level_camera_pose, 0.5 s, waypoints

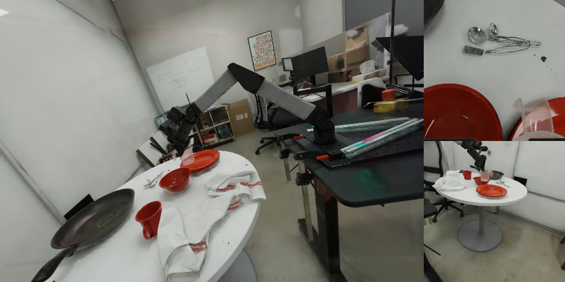R -243 245 696, -73 64 24, 24 -9 97, 6. Camera 391, -10 30 95, 95 30 0
R439561424427564524524491597006

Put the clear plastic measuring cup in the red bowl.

R434561405423564498490492599000
